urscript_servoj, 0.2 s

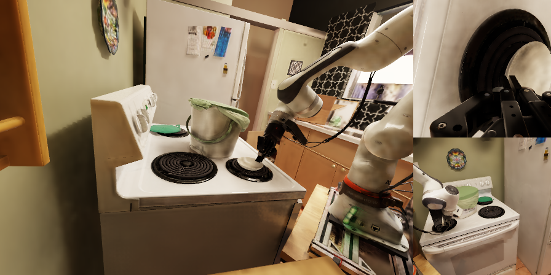R joints 1 -24 12 -164 60 135 -18, 333 167 36, 2 56 -83, 28 79 54, 5. Camera 100 811 305, 61 -73 -30, -73 -67 13
servoj([0.0148, -0.4104, 0.2098, -2.8605, 1.0467, 2.3591, -0.3221])
rq_move(240)

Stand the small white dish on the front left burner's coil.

servoj([0.0138, -0.4169, 0.2092, -2.8604, 1.0411, 2.3541, -0.3155])
rq_move(197)
